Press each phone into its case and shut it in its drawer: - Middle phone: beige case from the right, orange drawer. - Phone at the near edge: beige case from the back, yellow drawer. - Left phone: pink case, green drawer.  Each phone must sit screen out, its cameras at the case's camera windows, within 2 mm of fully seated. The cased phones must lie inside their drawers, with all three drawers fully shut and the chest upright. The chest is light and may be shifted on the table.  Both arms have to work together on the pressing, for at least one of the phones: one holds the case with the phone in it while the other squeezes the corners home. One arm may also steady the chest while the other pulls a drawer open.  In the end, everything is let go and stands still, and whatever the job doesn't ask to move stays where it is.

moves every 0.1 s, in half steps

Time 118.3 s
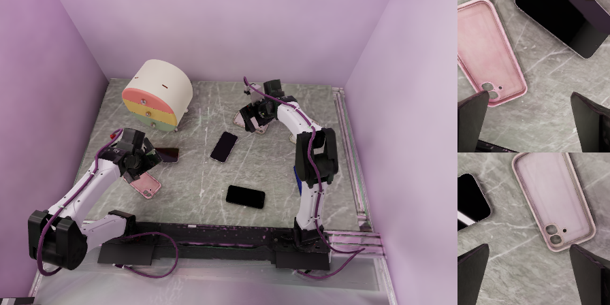C562 R521728412456580541574506567090 L420722353488591541580484557089

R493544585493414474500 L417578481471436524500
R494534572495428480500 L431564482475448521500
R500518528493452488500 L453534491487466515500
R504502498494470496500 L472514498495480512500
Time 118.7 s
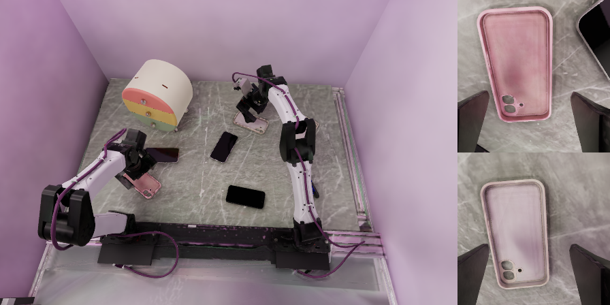C562 R519736425454585526550500587090 L412732349474594523566500576089

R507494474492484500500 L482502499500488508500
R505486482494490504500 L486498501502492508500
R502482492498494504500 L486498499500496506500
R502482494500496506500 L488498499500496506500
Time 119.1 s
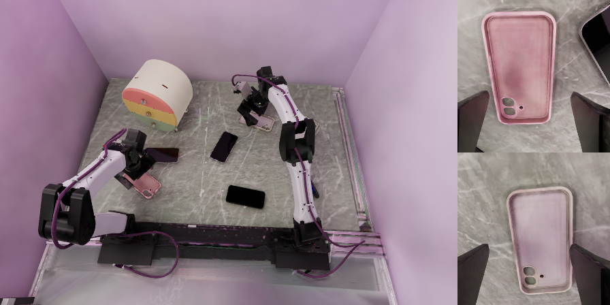C562 R520737421454587521546503589090 L411732350472593523563500577089

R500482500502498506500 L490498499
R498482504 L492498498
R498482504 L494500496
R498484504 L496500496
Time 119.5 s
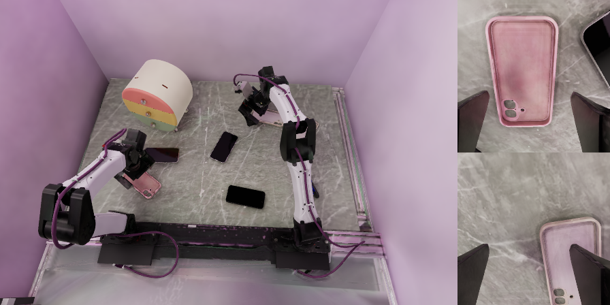C562 R520736421452586520545504589090 L410732350470592523562501578089

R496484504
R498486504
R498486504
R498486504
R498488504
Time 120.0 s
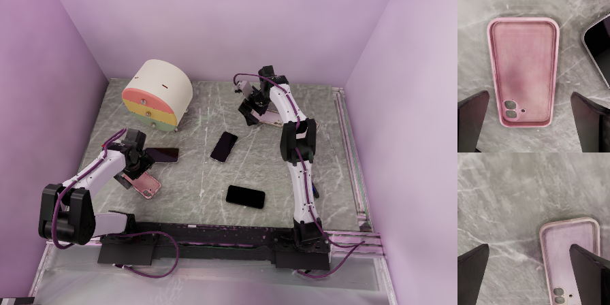C562 R520736421452585520545504589090 L410732350469592523562501578089

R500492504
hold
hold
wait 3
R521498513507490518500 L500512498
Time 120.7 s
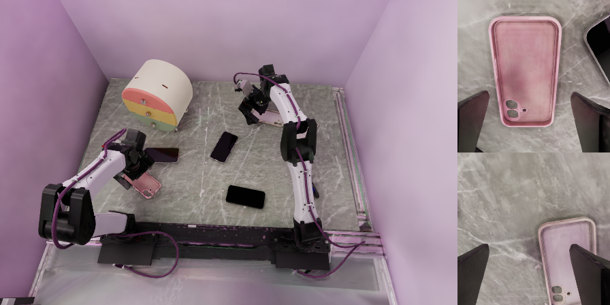C562 R520734422451585521545503590090 L410732349469592522562502578089

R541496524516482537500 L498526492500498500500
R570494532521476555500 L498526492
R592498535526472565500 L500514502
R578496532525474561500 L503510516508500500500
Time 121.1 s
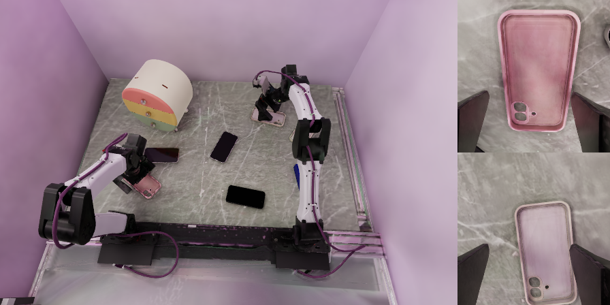C562 R532729427433570526540504592090 L409736346469593519562504578089

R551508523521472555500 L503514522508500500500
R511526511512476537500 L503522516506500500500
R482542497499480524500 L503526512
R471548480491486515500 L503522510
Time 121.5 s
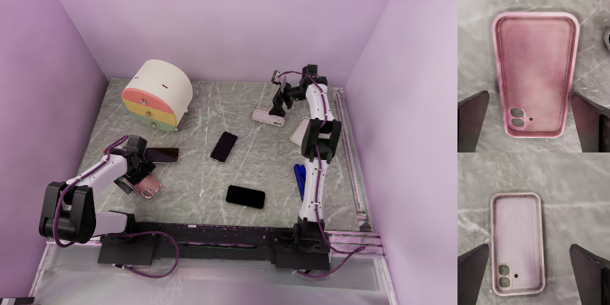C562 R540725432422556529534498594090 L409738346469593521562503579089

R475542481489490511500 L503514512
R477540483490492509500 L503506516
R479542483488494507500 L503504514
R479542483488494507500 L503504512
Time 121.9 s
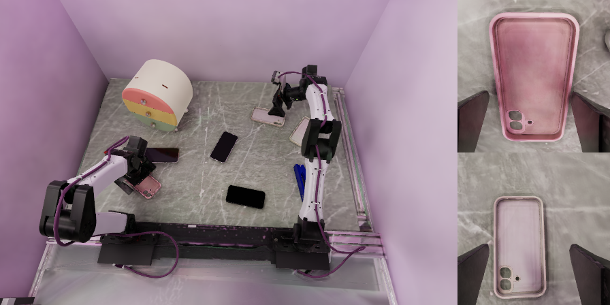C562 R539725431420554527532499595090 L409739346469593521562503579089

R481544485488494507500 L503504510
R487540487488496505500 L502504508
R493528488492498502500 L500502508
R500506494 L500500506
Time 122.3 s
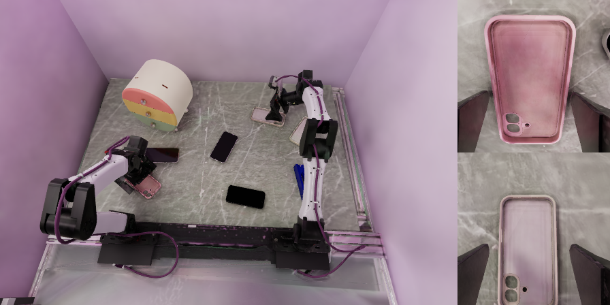C562 R536731429419554522529505595090 L409740347469593522562502579089

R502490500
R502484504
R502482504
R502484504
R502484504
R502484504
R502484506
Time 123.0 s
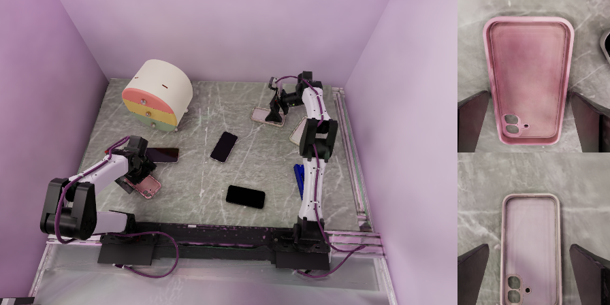C562 R536733428418554521529507595090 L409740348469592522562502579089

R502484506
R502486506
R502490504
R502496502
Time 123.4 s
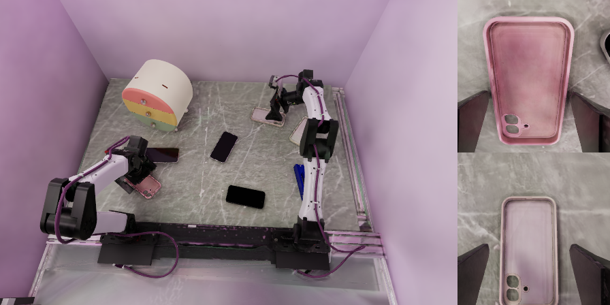C562 R536730429418553522529505596090 L409740348469592522562502579089

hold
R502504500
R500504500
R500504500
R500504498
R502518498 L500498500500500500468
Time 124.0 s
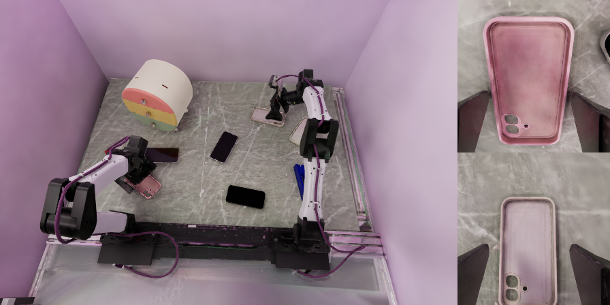C562 R536730429418553523529504596090 L409740348469592522562502579085

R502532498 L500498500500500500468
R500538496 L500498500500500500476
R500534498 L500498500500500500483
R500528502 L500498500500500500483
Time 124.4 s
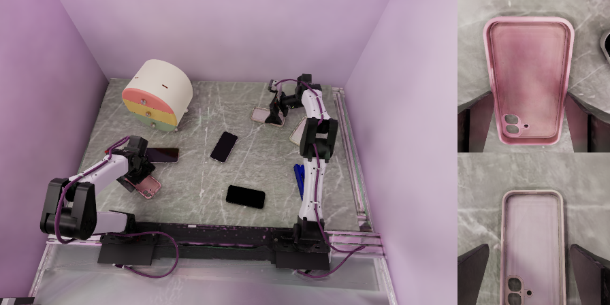C562 R536736427418554521529507595090 L409740348469592522562502579075

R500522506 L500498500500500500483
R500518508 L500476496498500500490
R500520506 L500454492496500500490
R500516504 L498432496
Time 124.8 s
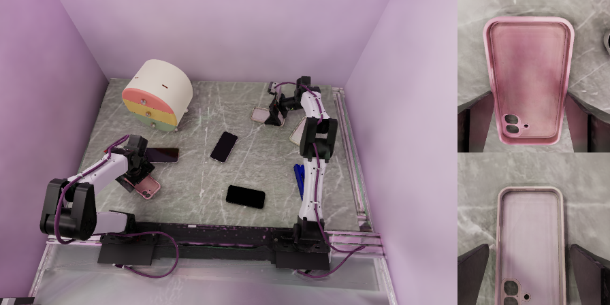C562 R536739428418553522529505595090 L409737347469593520562504579075

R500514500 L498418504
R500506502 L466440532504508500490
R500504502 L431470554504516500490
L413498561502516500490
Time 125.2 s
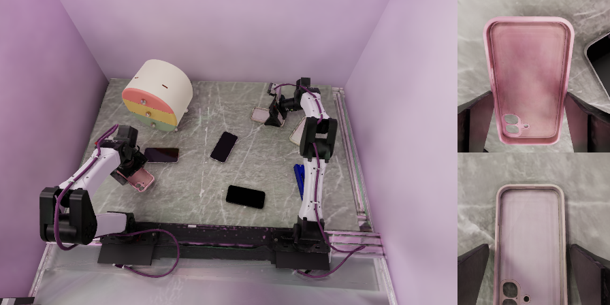C562 R536740428418553522529505595090 L405729350468592522560502580075

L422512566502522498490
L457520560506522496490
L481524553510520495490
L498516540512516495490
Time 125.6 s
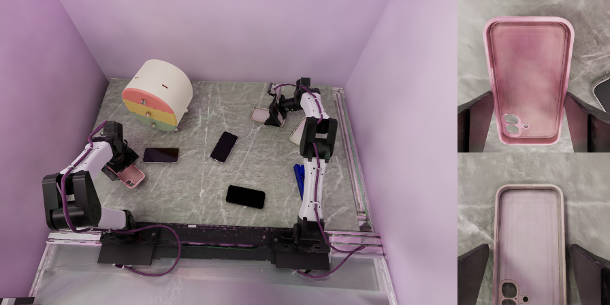C562 R536740428418553523529504596090 L394732355468593519563506578075

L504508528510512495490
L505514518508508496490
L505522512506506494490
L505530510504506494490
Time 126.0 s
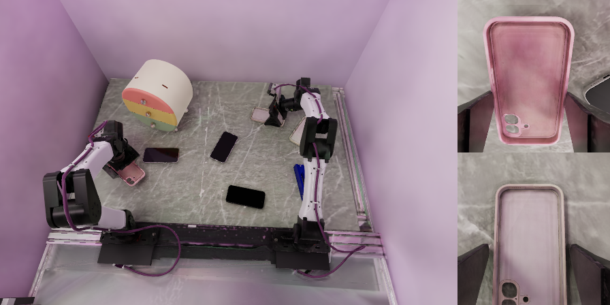C562 R536740428418553523529504596090 L394733359468592523565503576075

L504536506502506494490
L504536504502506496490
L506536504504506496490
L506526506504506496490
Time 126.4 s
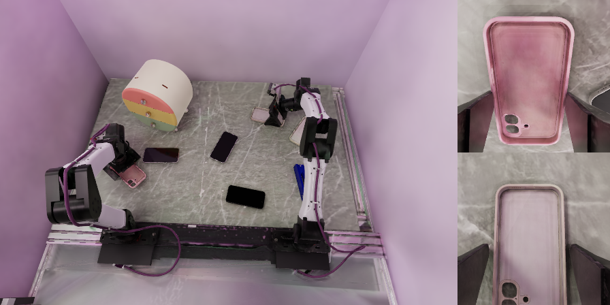C562 R536740428418553523529504596090 L394738358469592522565504576075

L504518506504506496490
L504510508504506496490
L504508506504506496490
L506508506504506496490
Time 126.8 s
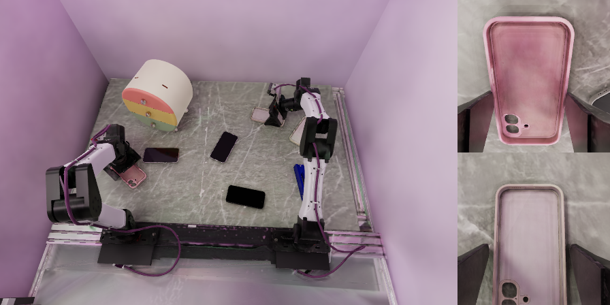C562 R536740428418553523529504596090 L394738358468592523565503576075

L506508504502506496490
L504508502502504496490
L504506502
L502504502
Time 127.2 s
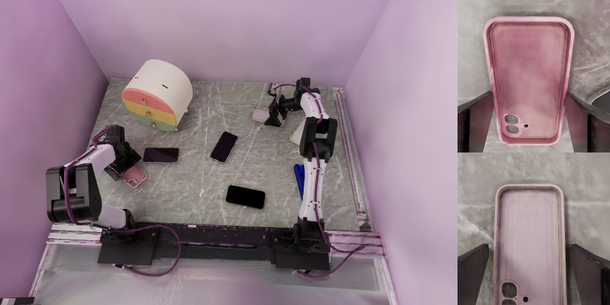C562 R536740428418553523529504596090 L394739359470592525567502575075

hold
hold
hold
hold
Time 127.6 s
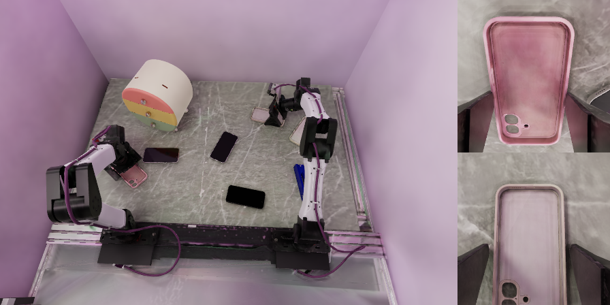C562 R536740428418553523529504596090 L395740359471592525567501574075

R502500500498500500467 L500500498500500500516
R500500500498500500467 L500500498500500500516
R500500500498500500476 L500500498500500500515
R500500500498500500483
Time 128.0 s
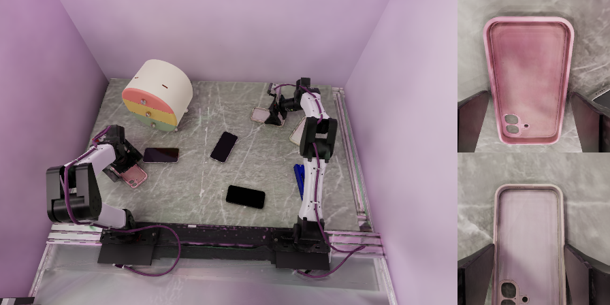C562 R536740428418553523529504596075 L395740359471592525567501574089

R500500500498500500483
R500500500500500500483
hold
hold
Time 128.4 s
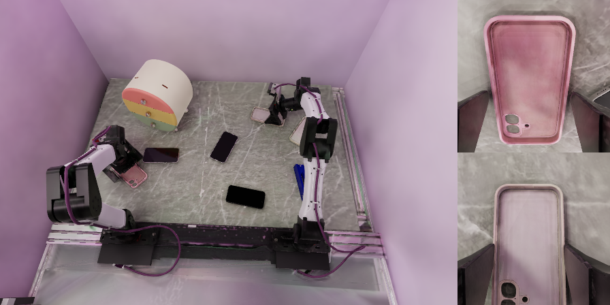C562 R536739428418553522529505596075 L395740359471592525567501574089

hold
L500478498
L500458494498500500500
R500472498498500500490 L500442496
R500442496 L498430504
R476430471500490500490 L499442512
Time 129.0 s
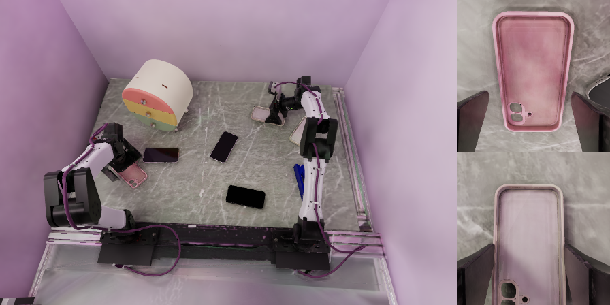C562 R536737428418553522529505596075 L395734359471593524567502574089

R453430448502480500490 L498462508502500500500
R421452406500468500490 L500478502
R393464380502458500490 L500482502
R378474364502452502490 L500482504
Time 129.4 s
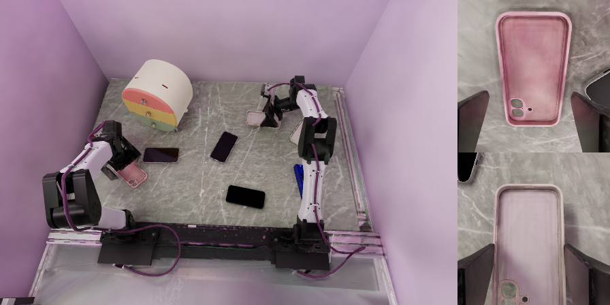C562 R526732415417555510515506599075 L395733358471593523567502574089

R377480367504450504490 L500482506
R383482370504452504490 L498482508
R389486370502454506490 L498482508
R391486368502454506490 L499486510
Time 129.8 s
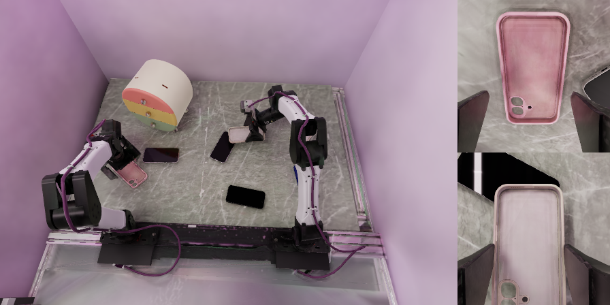C562 R508732393417555489490505599075 L394731359471593524567502574089

R389484368502454506490 L500492506
R389484366500454506490
R389484366500456506490
R391484366498456506490
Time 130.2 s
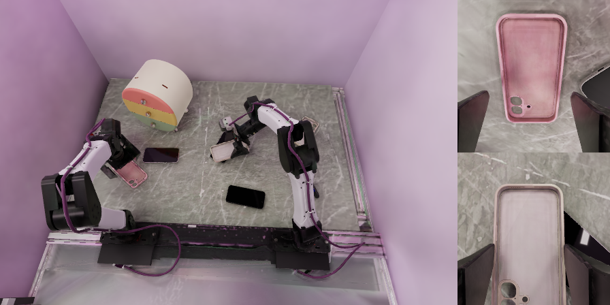C562 R491732371423555469466505594075 L394731359471593524567501574089

R393486368498458506490
R393486372498458506490
R395488372498458506490
R412492391498466506490
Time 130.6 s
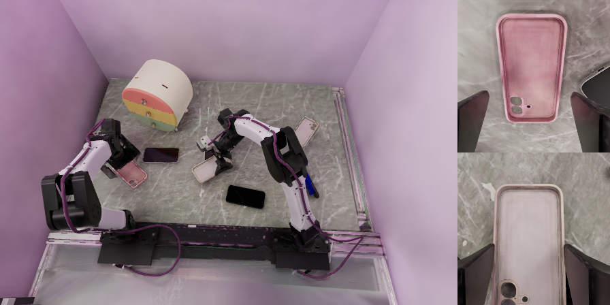C562 R477732353431555453447505585075 L394731359471593524567501574089

R429496412498472506490
R457508448498484506490
R479520475496494504490
R491520490
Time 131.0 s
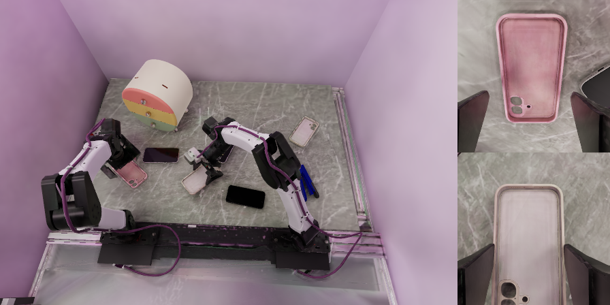C562 R468732341437555446436502577075 L394731359471593524567501574089

R498520492494500502490
R501526488492500500490
R501532488492500500490
R503540488490500501490
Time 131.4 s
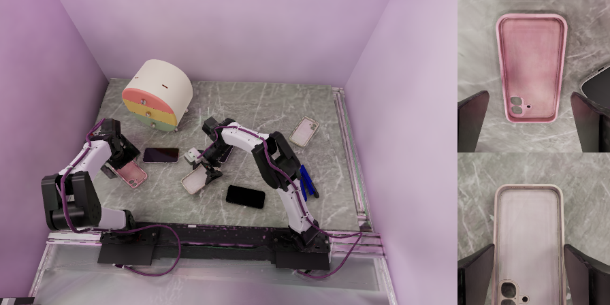C562 R467733342436555446436500577075 L394731359471593524567501574089

R501544488490500499490
R503546488490500499490
R503546486490500499490
R505538486490500499490
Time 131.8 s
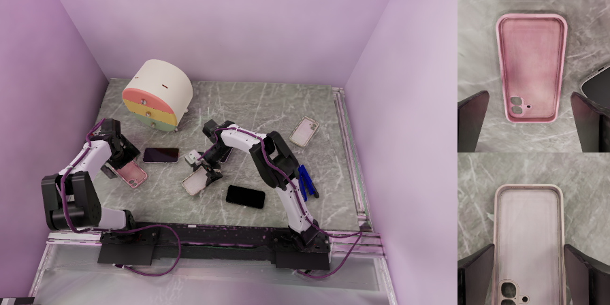C562 R467737342436555446436501577075 L394731359471593524567501574089

R503530486492500500490
R503524488492500500490
R503520486492500500490
R503516488492500498490
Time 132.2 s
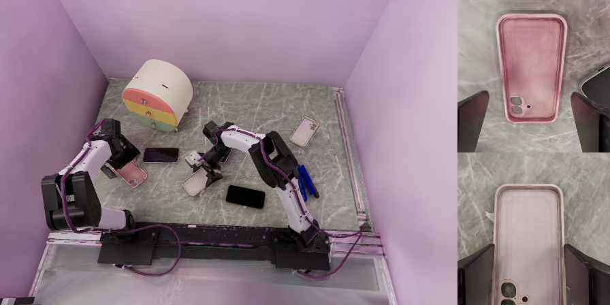C562 R467738342436555446436501577075 L394731359471593524567501574089

R503516488490500499490
R503516488492500498490
R503514488492500498490
R504506492
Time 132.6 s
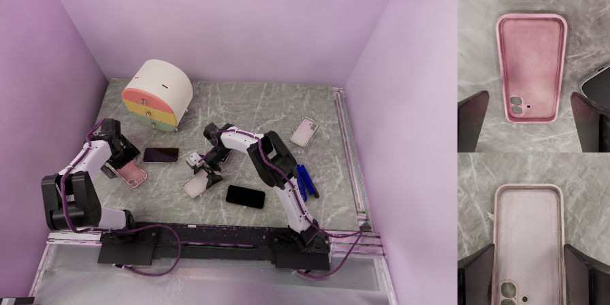C562 R468740340436553444436504577075 L394731359471593524567501574089

hold
hold
R500500498498500500515 L529502514500476496500
R500500498498500500515 L560502529498452492500
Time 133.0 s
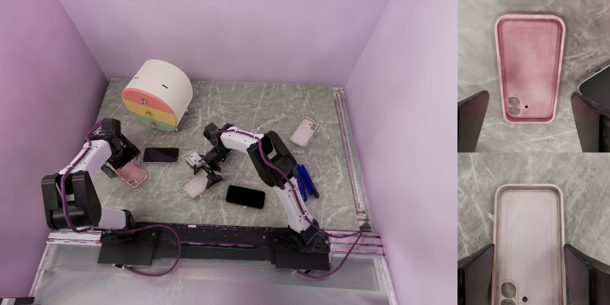C562 R468740340436553444436504577081 L396730361471593524564500577089

R500500498498500500514 L595504545493432486500
L609508544489418485500
R504480500 L608510536485406487500
R504458498500500496500 L606508528483400487500
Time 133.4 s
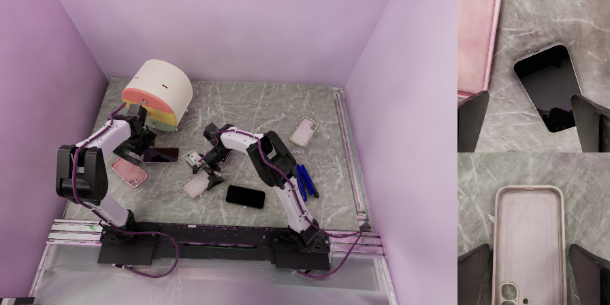C562 R468740339436552443436505577089 L415731372475596515539496592089

R502444502 L587508519483414491500
R496430506504500502500 L571508510486428493500
R493436512508500504500 L538508490486452497500
R495446510510500505500 L513506475486468499500
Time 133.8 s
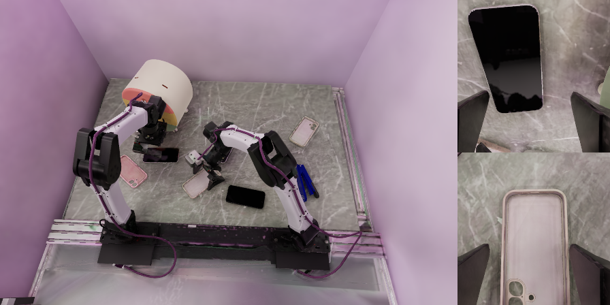C562 R468737339437552442436509576089 L427731379477597508510494599089

R495452510510500505500 L498506466484482501500
R493456512510500505500 L494506466486490503500
R493458512510500505500 L494506470486494503500
R493458512510500505500 L494506472488496503500
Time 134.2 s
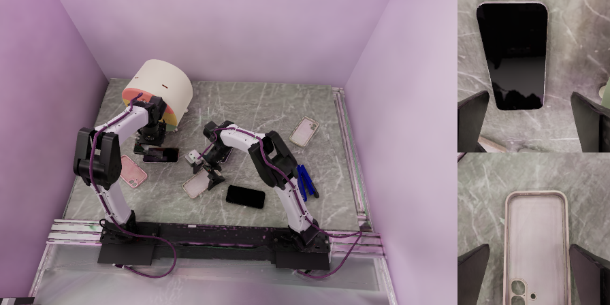C562 R469735339437552442436509576089 L427731377476597504504496600089

R493462512510500505500 L495506474488498503500
R495474510508500504500 L495506482492498502500
R498492506 L497506488494500502500
R502508502 L498504494
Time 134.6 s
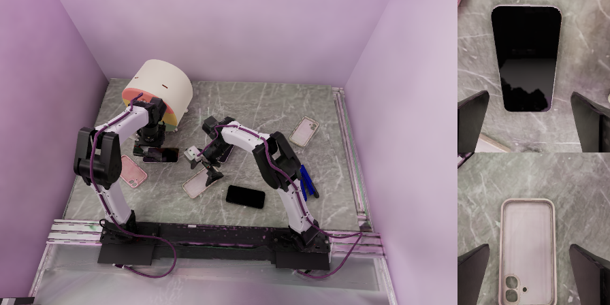C562 R467729340435552444436503577089 L427732375476597500503500600089

R504514500 L500504496
R504514500 L500502500
R504512500
R504512500
R504512500
R502512500
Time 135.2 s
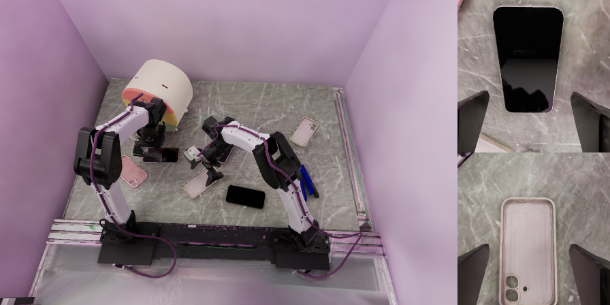C562 R467730340436552444436503577089 L427732374475597500503501600089

R502510500
R502510498
R502508498
R502508498
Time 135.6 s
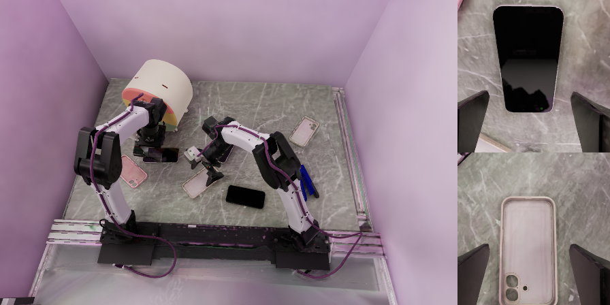C562 R467730340436553444436503577089 L427732374475597500503501600089

R502508498
R502506500
R500502498
hold
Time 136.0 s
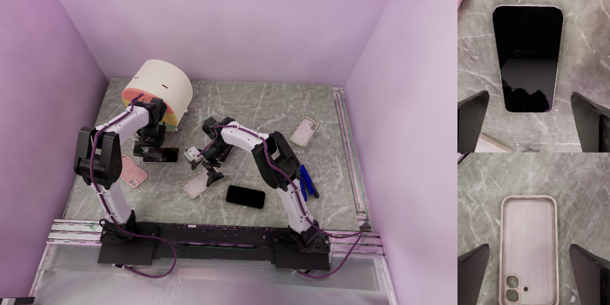C562 R467731340436553444436504577089 L427732375475597500503501600089

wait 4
R526502495503518490500 L492502496499500514500
R550504491507536480500 L488502495500498528500
R581500484512554467500 L486504495500498542500
R584474497522564465500 L484500495501498550500
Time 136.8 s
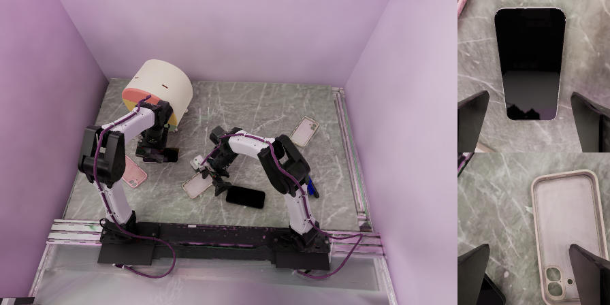C562 R478736333439561450448516584089 L427734373465594500505503600089

R583464510528570466500 L482492501502496544500
R587474511528574462500 L480484507504496538500
R596490505524576459500 L482482509505494524500
R602498500522576455500 L484482509505496516500
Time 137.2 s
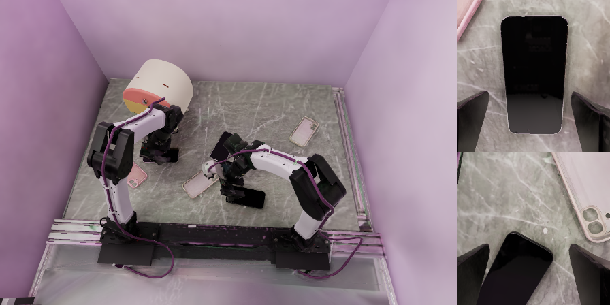C562 R494735331442578476479515597089 L426734373451587499505504600089

R602496498522576457500 L490490509504496508500
R602494496522574457500 L493498510504496506500
R584494497520564465500 L494506508504498504500
R570494498516554469500 L494514508
